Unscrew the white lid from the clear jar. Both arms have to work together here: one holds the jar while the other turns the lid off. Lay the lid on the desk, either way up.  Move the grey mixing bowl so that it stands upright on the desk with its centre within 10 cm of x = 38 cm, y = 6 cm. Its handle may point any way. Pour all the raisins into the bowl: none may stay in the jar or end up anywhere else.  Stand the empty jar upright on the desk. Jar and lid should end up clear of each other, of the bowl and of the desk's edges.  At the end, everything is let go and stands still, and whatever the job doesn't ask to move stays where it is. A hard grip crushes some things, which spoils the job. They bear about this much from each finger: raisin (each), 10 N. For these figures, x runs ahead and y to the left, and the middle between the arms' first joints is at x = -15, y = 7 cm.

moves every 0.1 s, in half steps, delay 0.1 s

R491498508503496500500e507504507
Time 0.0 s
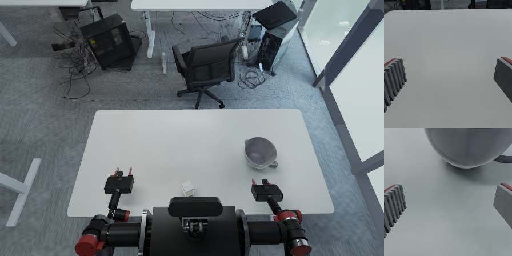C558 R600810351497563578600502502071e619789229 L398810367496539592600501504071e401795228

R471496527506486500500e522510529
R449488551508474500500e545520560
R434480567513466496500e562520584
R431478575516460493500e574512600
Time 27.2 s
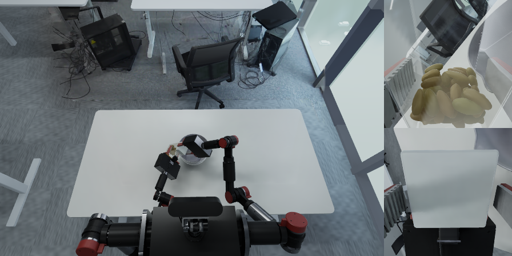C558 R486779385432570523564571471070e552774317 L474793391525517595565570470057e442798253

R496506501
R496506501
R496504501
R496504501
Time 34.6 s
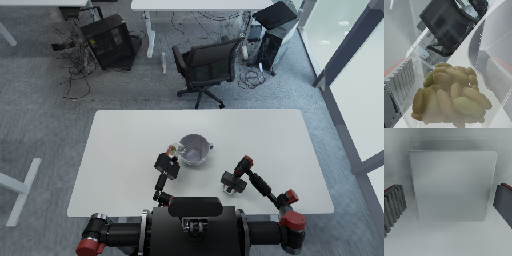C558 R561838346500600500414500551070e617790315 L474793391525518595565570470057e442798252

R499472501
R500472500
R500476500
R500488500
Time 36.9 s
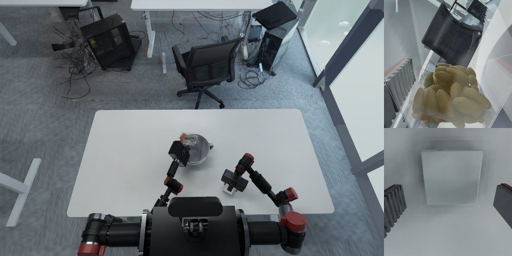C558 R561831346500600500414500551070e616789318 L492791411532509594540589478057e443798276

L497500500528508586490
L496500501530508585490
L499500501523506566490
L499500501518504549490
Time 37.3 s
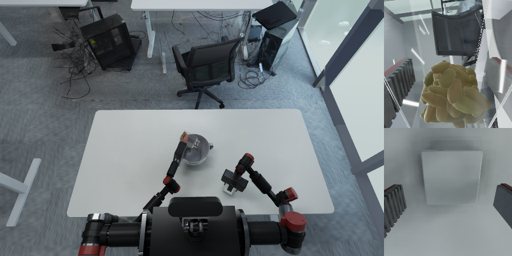C558 R561831346500600500414500551070e616789318 L492791411532510594480598497057e429802284

L500498500517504547490
L499500501517504547490
L499500501515504546490
L499498501515504546490
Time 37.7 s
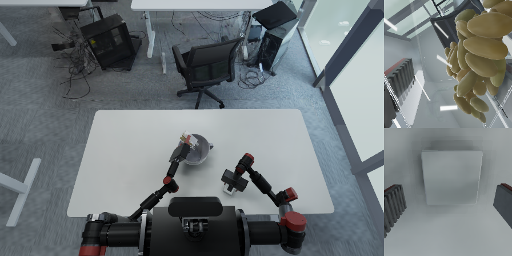C558 R561831346500600500414500551070e616789318 L492791411532509594446584510057e422802289

L500498500515504546490
L500500500515504546490
L500500500515504546490
L499500501515504546490
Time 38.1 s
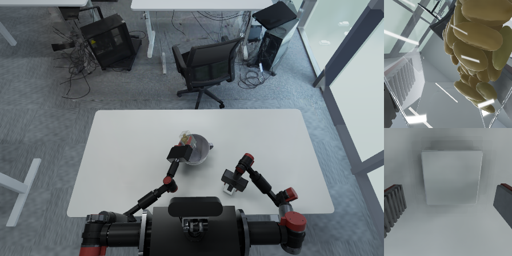C558 R561831346500600500414500551070e616789318 L493791411532509594421558521057e417801295

L499500501515504546490
L499498501517504547490e496498504
L499498501509502524490e504502493
hold
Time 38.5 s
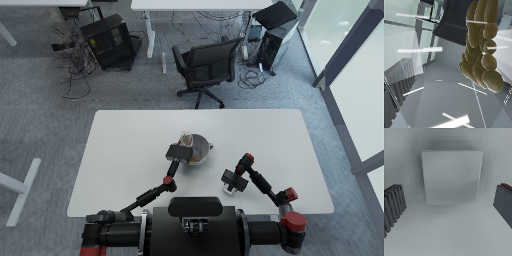C558 R561831346500600500414500551070e616789318 L492791411532509594408526529057e414800299

hold
hold
hold
L512500495505502514490
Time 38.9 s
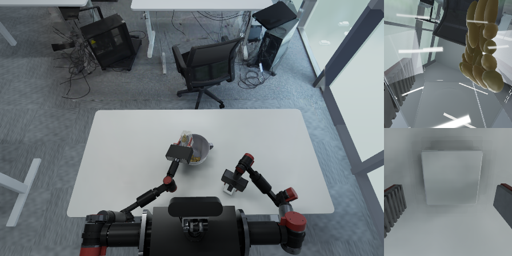C558 R561831346500600500414500551070e616789318 L492791411532509594408525529057e414800298

L523500492510504529490
L517500495508502520490
L514500495506502519490e526504484
L519500494508502526490e532506478
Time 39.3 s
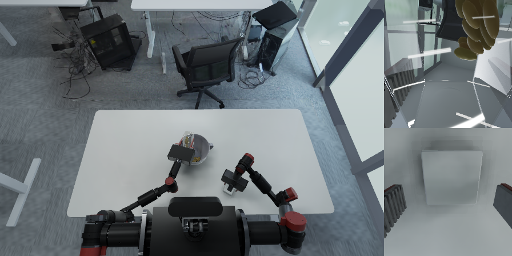C558 R561831346500600500414500551070e616789318 L496791410532509594405508531057e415799300

L519500494506502521490
L516500496506502519490
L514500495506502519490e522502488
L514500495506502519490e526504481
